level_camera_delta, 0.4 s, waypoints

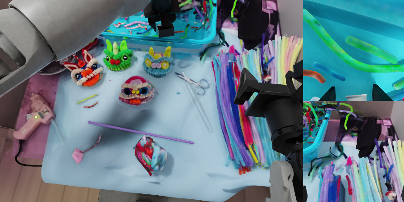R 232 357 175, 10 36 93, 99 1 -11, 89. L 12 495 426, 1 100 1, -99 1 -15, 36. Camera 510, -4 95 32, 100 4 0

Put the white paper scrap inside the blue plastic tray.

R500498501 L496496502500499501501
